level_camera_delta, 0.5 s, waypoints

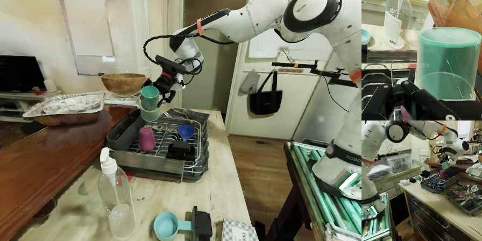R -123 197 570, -43 47 -77, -90 -29 32, 74. Camera 458, 1 44 90, 100 -3 0

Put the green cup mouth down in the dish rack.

R497531558463534487461
